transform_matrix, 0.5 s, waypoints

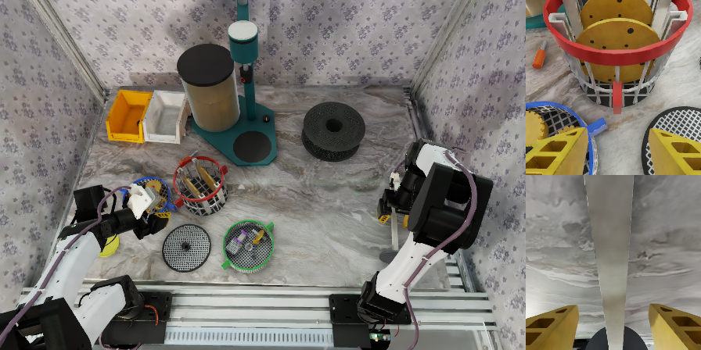R 229 -405 33, -36 7 -93, -20 -98 0, 51. L 239 245 90, 54 -60 -59, -75 -66 0, 43. Camera -84 -49 877, 48 2 -88, 1 -100 -2
right matrix: 0.910 -0.201 -0.362 0.229 -0.187 -0.980 0.075 -0.405 -0.370 0.000 -0.929 0.033; gripper: 0.051
left matrix: 0.393 -0.747 0.536 0.239 -0.442 -0.664 -0.603 0.245 0.806 0.000 -0.591 0.090; gripper: 0.043

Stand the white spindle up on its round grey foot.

right matrix: 0.909 -0.196 -0.367 0.229 -0.181 -0.981 0.076 -0.406 -0.375 -0.003 -0.927 0.031; gripper: 0.052
left matrix: 0.392 -0.747 0.536 0.239 -0.442 -0.664 -0.603 0.246 0.807 -0.001 -0.591 0.090; gripper: 0.044
